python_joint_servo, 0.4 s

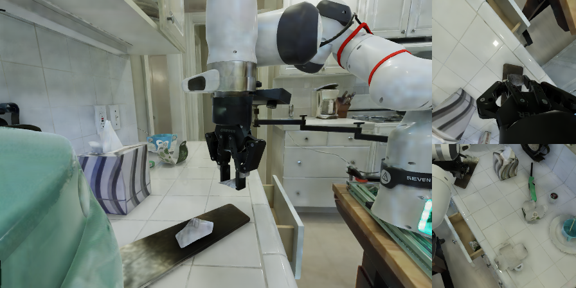R joints -71 60 98 -136 -64 106 17, 441 158 290, 0 0 -100, -72 69 -1, 40. Camera 428 550 450, 11 -97 -21, -99 -11 -2
arm.servo_j([-1.231, 1.042, 1.702, -2.373, -1.122, 1.852, 0.300])
arm.gripper.move(0.040)

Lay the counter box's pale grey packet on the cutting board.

arm.servo_j([-1.204, 1.050, 1.604, -2.392, -1.188, 1.920, 0.326])
arm.gripper.move(0.020)
